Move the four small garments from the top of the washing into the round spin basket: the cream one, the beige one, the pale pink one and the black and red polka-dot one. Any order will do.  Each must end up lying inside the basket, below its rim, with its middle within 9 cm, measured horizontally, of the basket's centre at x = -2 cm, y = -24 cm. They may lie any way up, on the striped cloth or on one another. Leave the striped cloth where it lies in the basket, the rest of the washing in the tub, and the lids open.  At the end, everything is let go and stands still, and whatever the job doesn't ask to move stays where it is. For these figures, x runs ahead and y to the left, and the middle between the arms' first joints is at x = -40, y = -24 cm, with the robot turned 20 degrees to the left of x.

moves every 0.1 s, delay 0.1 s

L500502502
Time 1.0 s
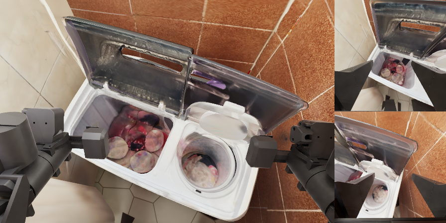C565 R558604289505563577600500494086 L443604295503562578600501495086

L500506507498500501500
L500513514495501503500
L500519520494502504500
L499527526492502505500
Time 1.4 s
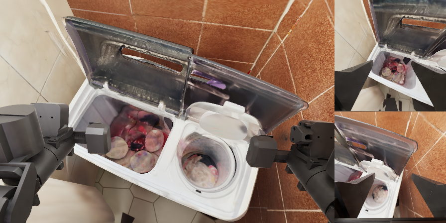C565 R558604289505563577600500494086 L442609299502567575600504494086

L499536530490503505500
L498544533488503506500
L498551534487504507500
L498559534486505508500
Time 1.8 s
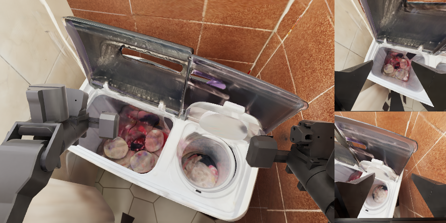C565 R558604289505563577600500494086 L442626312499578563599511488086

L498567531485505508500
L497573528484506507500
L497578523484507507500
L497583518483507507500
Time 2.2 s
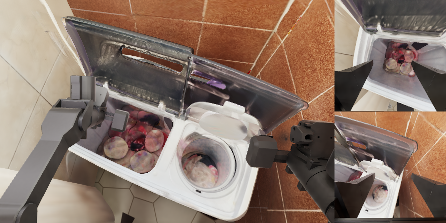C565 R558604289505563577600500494086 L441656323495590544596517476086

L496586511483507507500
L496588504483507506500
L496585497484507505500
L495582492485507505500
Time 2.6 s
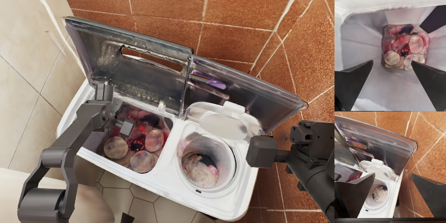C565 R558604289505563577600500494086 L439691324490597522591517463086

L495578487486507504500
L496571483487507504500
L496563481488506503500
L497553481490505502500
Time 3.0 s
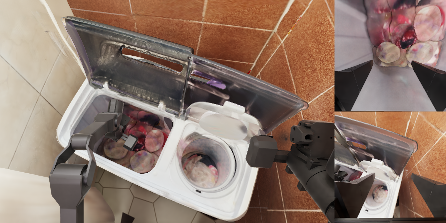C565 R558604289505563577600500494086 L437720317486599504586514451086

L497541484493504501500
L498530487495503501500
L499518493497502501500
L499507499
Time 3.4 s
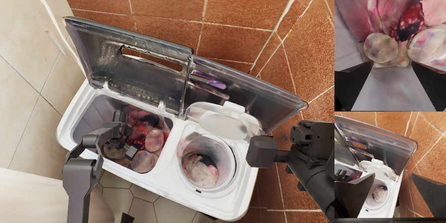C565 R558604289505563577600500494086 L436733311485599496584510446086

hold
hold
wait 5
L500502500499501500472
L501504499498502501472
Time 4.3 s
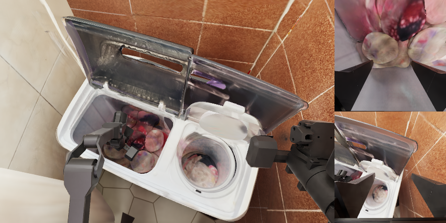C565 R558604289505563577600500494086 L436733311485599497583511446073

L500504500498502501485
L500504500498502501507
L500504501498502501500
L501504500498502501500
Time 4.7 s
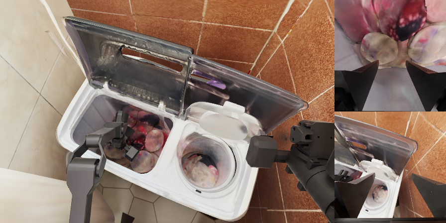C565 R558604289505563577600500494086 L436735311484598494582510443059

L501504500498503501500
L501504501499503501500
L501504501499502501500
L500504501498502501500
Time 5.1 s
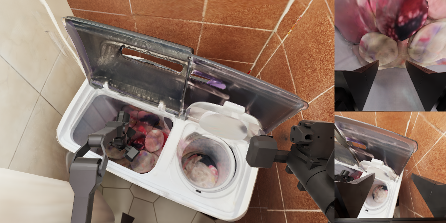C565 R558604289505563577600500494086 L437737312482598493579510440059

L501505500498502501500
L501504500498502501500
L500504499498502501500
L500504500498503501500
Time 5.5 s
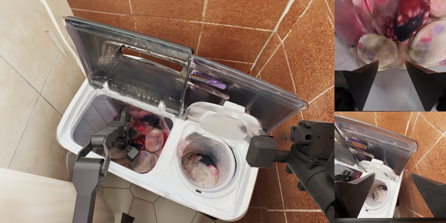C565 R558604289505563577600500494086 L437739312481598491578510438059

L500505500498503501500
L501505500498502501500
L501504501498502501500
L500504501498502501500
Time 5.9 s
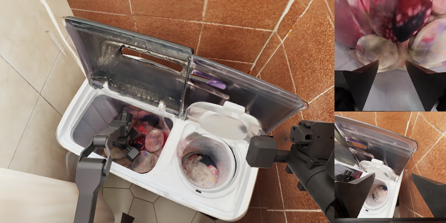C565 R558604289505563577600500494086 L437741312479597489575509435059

L501504500498502501500
L501504500498502501500
L500504500
L499504501
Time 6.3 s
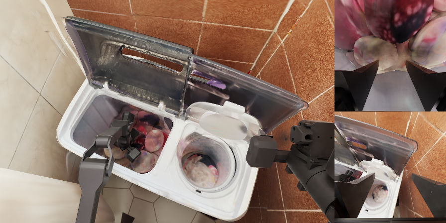C565 R558604289505563577600500494086 L438742312478597487574508433059

L498504499
L499504500
L500503500
L499503500
